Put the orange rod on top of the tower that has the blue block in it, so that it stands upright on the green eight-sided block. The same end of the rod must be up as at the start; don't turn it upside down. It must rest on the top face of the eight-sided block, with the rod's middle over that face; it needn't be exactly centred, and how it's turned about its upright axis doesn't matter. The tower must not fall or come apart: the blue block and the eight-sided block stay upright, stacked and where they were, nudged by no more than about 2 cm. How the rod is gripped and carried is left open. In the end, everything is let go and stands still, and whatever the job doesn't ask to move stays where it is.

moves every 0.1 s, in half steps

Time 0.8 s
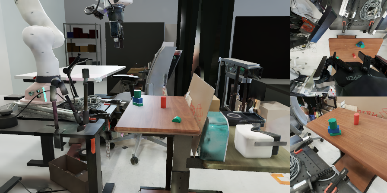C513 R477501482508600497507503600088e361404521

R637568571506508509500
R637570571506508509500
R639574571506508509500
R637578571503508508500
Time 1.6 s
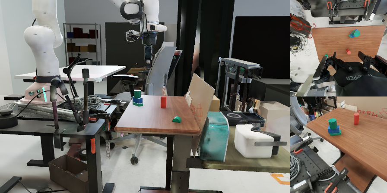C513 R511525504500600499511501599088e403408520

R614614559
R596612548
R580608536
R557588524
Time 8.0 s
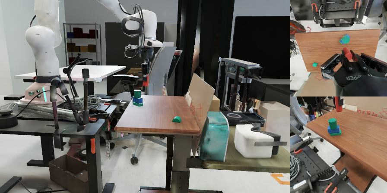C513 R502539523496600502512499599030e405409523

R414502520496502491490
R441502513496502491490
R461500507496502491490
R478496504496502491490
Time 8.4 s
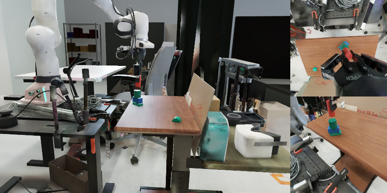C513 R494541525496600502512499599030e399407524

R488492502496502491490
R492490503496500491490
R494490503496500491490
R494490503496502491490
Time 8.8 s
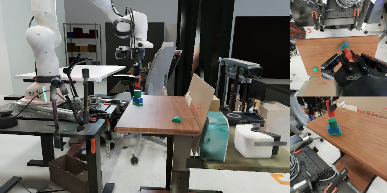C513 R493541525497600501512499599030e398406524

R492492503499502492490
R494492501
R496496499
R499498496
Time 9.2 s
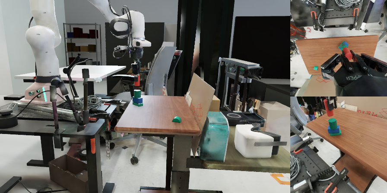C513 R492539526501600501512499599030e396405524

R501502496
R504504497
R504504497
R504504499
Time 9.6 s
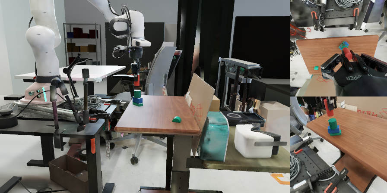C513 R492539525501600501513499599030e395405523

R504504499
R504504501
R504504501
R504504499
R504504499
R504502499
R504502499
R506500499
R506498499
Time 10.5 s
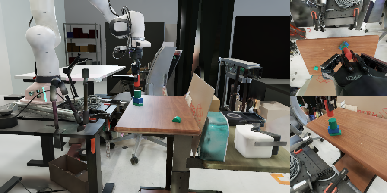C513 R492540525500600501513499599030e396405524

R504498499
hold
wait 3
R500506500
R504510501
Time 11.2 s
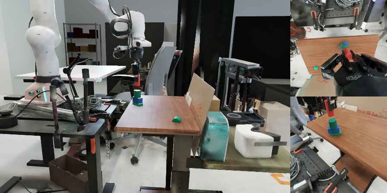C513 R493540525501600501513499599030e396406524

R506516501
R508518501
R508522501
R508520501
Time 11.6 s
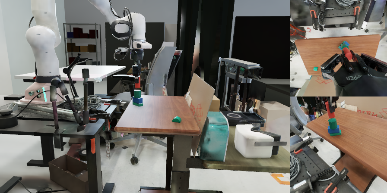C513 R493542525500600500513500599030e398406524

R506520501
R504518501
R502514502
R502512502
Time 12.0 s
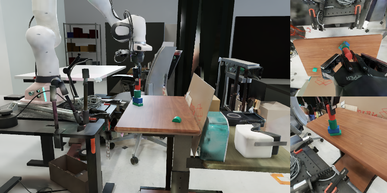C513 R493545525500600500513500599030e401407524

R500508502
R498508502
R496506503
R496506501
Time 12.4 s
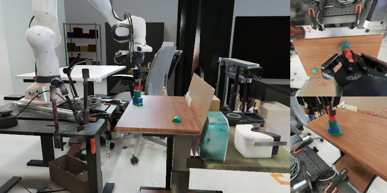C513 R493546525500600500513500599030e401407524

R494506501
R494508501
R492508501
R492510501
R492510501
R492510501
R492510501
R492510501
R500500500
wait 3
R500500500500500500523
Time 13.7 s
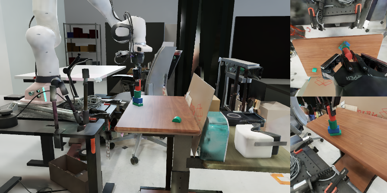C513 R494546525500600500513500599030e401407524

R500500500500500500523
R500500500500500500523
R500500500500500500514
hold
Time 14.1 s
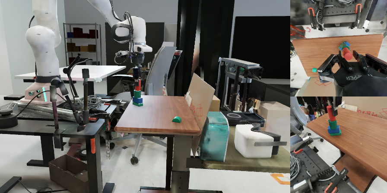C513 R494546525500600500513500599053e402407524

hold
hold
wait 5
R500488500500500500518
R500476500500500500518
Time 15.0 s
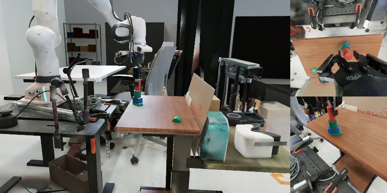C513 R494546525500600500513500599061e401407524

R500448500500500500532
R498420500500500500522
R492402499500500502513
R488392500
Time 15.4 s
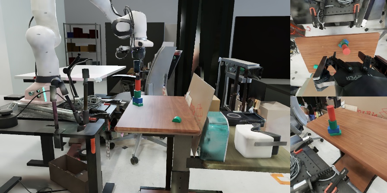C513 R496538525502600500513499599088e397406524

R484406499
R482424499
R482452499
R482472499
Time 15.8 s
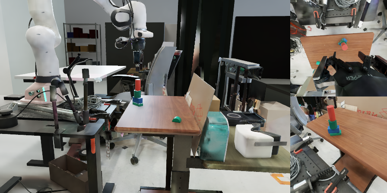C513 R496528525503600501513499599088e390404523

R484484499
R486490499
R486490499
R486490501
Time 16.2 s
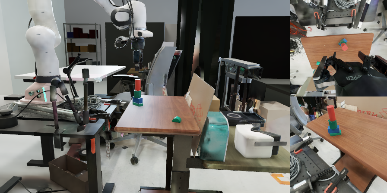C513 R495528525501600501513499599088e390404523

R490488500
R494490499
R496492501
hold
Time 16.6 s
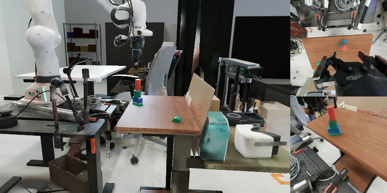C513 R494526525500600501513499599088e389404523

hold
hold
hold
hold
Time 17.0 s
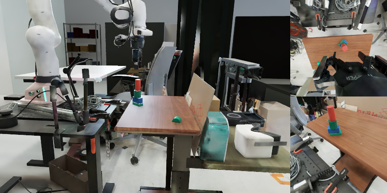C513 R494526525500600500513499599088e388404523

hold
hold
hold
hold
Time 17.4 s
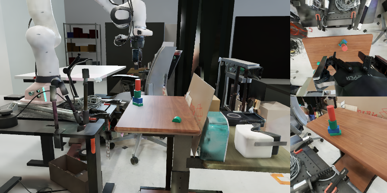C513 R494526525500600500512500599088e388404523

hold
hold
hold
hold
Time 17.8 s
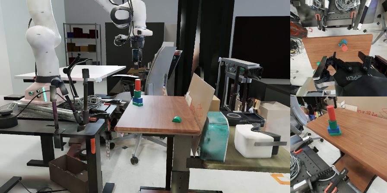C513 R494526525500600500512500599088e388404523

hold
hold
hold
hold
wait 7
done
